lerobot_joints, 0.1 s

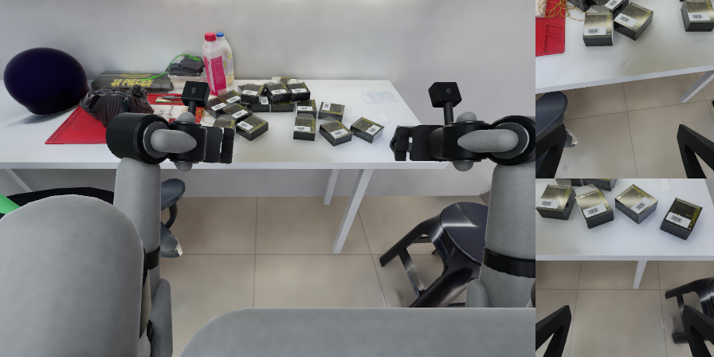R joints 4 17 19 -146 44 89 19, 519 -258 202, 77 0 -64, 1 -100 1, 90. L joints 4 15 9 -148 41 90 19, 518 189 201, 76 -11 -64, -15 -99 0, 89. Torso joints 679. Base. Camera 64 63 562, 70 0 -72, 0 -100 0
{"right_j1.pos": 4.5, "right_j2.pos": 16.5, "right_j3.pos": 19.4, "right_j4.pos": -146.1, "right_j5.pos": 44.2, "right_j6.pos": 88.7, "right_j7.pos": 19.2, "right_grip.pos": 100, "left_j1.pos": 4.0, "left_j2.pos": 14.6, "left_j3.pos": 8.8, "left_j4.pos": -148.2, "left_j5.pos": 40.7, "left_j6.pos": 89.5, "left_j7.pos": 19.2, "left_grip.pos": 99, "t1.pos": 679.1, "forward.pos": 0.0, "left.pos": 0.0, "turn_left.pos": 0.0}

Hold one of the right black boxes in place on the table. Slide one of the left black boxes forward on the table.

{"right_j1.pos": 4.5, "right_j2.pos": 16.5, "right_j3.pos": 19.4, "right_j4.pos": -146.1, "right_j5.pos": 44.2, "right_j6.pos": 88.7, "right_j7.pos": 19.2, "right_grip.pos": 99, "left_j1.pos": 4.0, "left_j2.pos": 14.6, "left_j3.pos": 8.8, "left_j4.pos": -148.2, "left_j5.pos": 40.7, "left_j6.pos": 89.5, "left_j7.pos": 19.2, "left_grip.pos": 99, "t1.pos": 679.1, "forward.pos": 10.1, "left.pos": 0.3, "turn_left.pos": 0.1}
